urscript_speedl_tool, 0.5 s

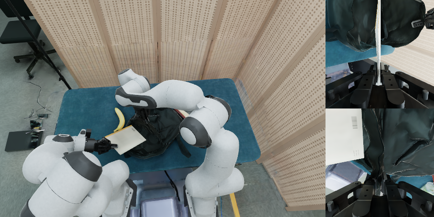R -102 958 500, 29 87 -39, 64 12 76, 9. L -276 970 339, 89 44 10, 38 -85 35, 5. Camera 1176, 0 85 52, 100 0 0

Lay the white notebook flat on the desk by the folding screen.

speedl(in_tool([0.000, 0.000, 0.000, 0.00, 0.00, 0.00]), a=5) # right
rq_move(254) # right
speedl(in_tool([0.079, -0.116, -0.217, -0.03, 0.02, 0.02]), a=5) # left
rq_move(255) # left
